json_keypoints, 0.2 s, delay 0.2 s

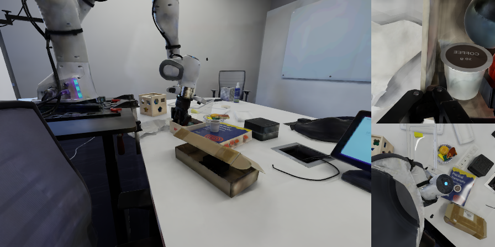R 409 -52 30, -19 11 -98, 27 -95 -16, 41. Camera 143 -812 315, 36 88 -31, 93 -38 0
{"arm": {"points": [431.8, -64.4, 147.4, 401.0, -22.5, 35.0, 417.2, -80.5, 25.5]}}

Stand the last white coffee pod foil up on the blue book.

{"arm": {"points": [434.1, -61.6, 142.2, 406.5, -19.2, 29.1, 421.6, -78.4, 20.1]}}
